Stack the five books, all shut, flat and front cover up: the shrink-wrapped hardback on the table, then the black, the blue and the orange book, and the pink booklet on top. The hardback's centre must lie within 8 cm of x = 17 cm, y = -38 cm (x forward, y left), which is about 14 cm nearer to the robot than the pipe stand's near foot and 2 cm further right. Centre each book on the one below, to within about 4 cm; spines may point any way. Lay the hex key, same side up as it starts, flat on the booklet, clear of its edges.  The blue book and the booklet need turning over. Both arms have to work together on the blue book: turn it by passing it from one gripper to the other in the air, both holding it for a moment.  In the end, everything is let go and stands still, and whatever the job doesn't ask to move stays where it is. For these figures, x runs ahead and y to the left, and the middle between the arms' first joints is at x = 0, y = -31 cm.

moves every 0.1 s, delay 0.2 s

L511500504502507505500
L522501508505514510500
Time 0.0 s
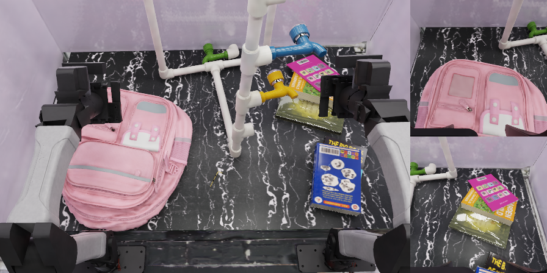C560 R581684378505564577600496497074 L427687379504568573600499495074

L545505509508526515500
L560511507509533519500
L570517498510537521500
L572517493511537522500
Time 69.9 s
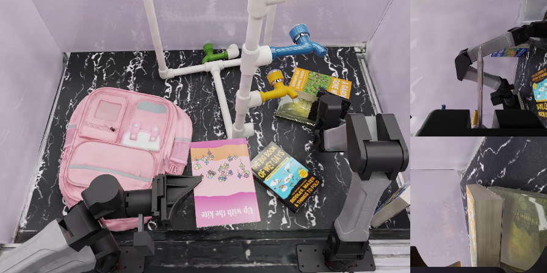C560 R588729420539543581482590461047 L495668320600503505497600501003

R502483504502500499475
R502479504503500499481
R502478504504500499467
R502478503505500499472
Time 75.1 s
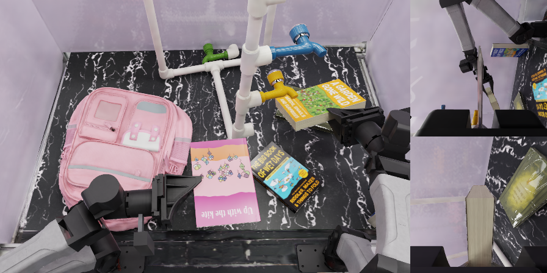C560 R574686369480541589518591462026 L495668320600503505497600501003

R451516429492465509490
R450514428493463511490
R450508429496461513490
R451503429498460516490
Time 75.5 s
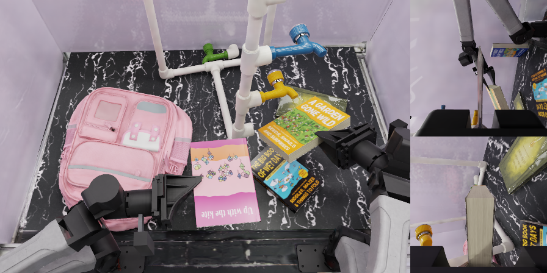C560 R563687351457541580527591468026 L495668320600503505497600501003

R455494434502461520490
R460485439505463523490
R466482453506465523490
R470480465506466523490
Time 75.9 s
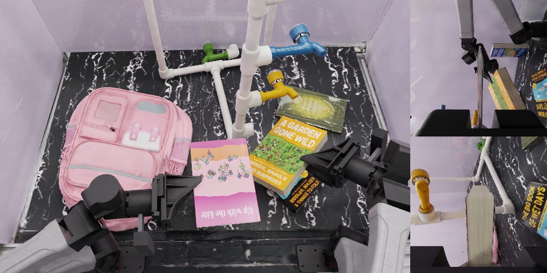C560 R552687336430534563530594482026 L495668320600503505497600501003

R472485480503468520490
R475490492500471517490
R476492499498476513490
R476491501497479511490
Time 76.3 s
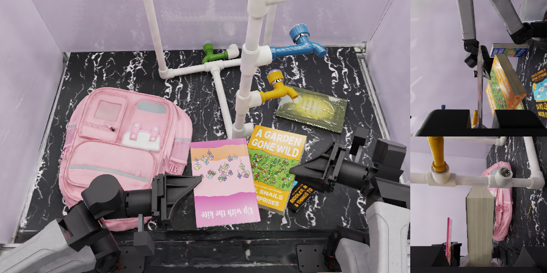C560 R544684330411519542521598499026 L495668320600503505497600501003

R475491497496480510490
R474489493496481509490
R474491486495481508490
R474492482494481508490
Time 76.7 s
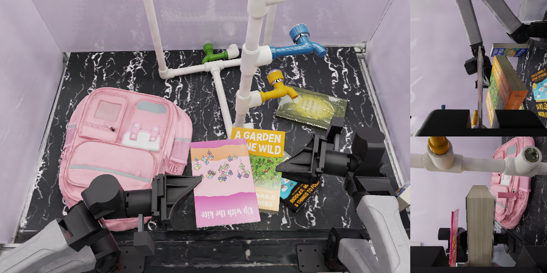C560 R535682331403511524513599505026 L495668320600503505497600501003

R479499482492484505490
R484505484490487503490
R491506491490492501490
R496508497490496500490
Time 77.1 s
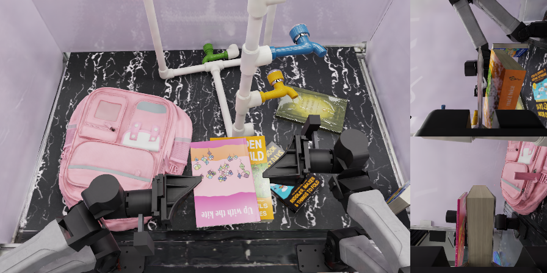C560 R528680325400504505505600506026 L495668320600503505497600501003

R498508501491498499490
R499509502491499498490
R499511502490499498490
R499511502490499498490
